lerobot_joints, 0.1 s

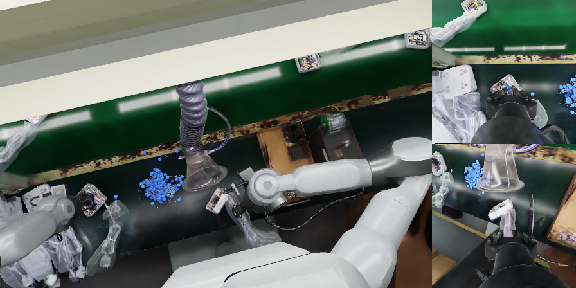R joints -5 36 -65 131 142 -26 65, 176 -69 113, -15 23 -96, 31 -91 -27, 30. L joints 130 30 -37 -96 -120 9 -11, 366 449 30, 26 0 -97, 0 -100 0, 19. Camera 171 12 1235, 22 -5 -97, -24 -97 0
{"right_j1.pos": -4.8, "right_j2.pos": 35.6, "right_j3.pos": -65.2, "right_j4.pos": 131.2, "right_j5.pos": 142.5, "right_j6.pos": -25.7, "right_j7.pos": 64.8, "right_grip.pos": 34, "left_j1.pos": 130.3, "left_j2.pos": 29.8, "left_j3.pos": -37.0, "left_j4.pos": -95.9, "left_j5.pos": -119.6, "left_j6.pos": 9.0, "left_j7.pos": -10.8, "left_grip.pos": 22}

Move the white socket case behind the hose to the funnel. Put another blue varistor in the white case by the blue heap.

{"right_j1.pos": 0.0, "right_j2.pos": 46.5, "right_j3.pos": -67.8, "right_j4.pos": 126.5, "right_j5.pos": 146.8, "right_j6.pos": -23.9, "right_j7.pos": 67.4, "right_grip.pos": 0, "left_j1.pos": 130.3, "left_j2.pos": 29.8, "left_j3.pos": -37.0, "left_j4.pos": -95.9, "left_j5.pos": -119.6, "left_j6.pos": 9.1, "left_j7.pos": -10.7, "left_grip.pos": 22}
